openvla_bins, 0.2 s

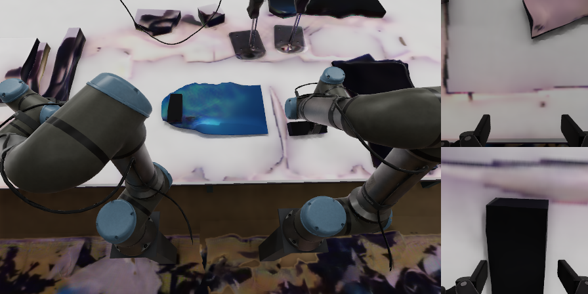R 396 -99 1144, -2 49 87, -10 -87 48, 87. L -598 -8 971, -2 49 87, 100 0 2, 88. Camera 970, 2 -49 -87

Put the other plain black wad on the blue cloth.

128 132 134 128 128 128 243 128 128 128 128 128 128 254
